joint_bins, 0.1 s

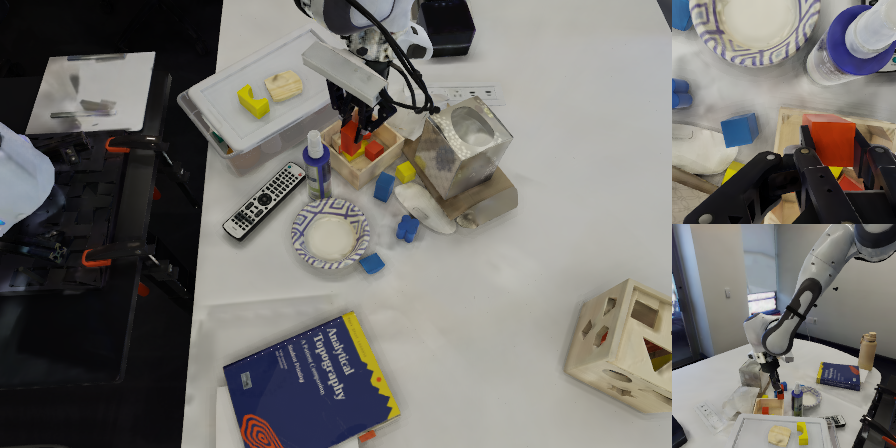R joints -1 44 15 -106 -27 133 -14, 556 110 147, -18 -19 -96, -71 70 -1, 29. Camera 493 -391 783, 3 44 -90, 100 -8 -1

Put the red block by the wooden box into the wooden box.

128 129 128 129 128 129 128 1
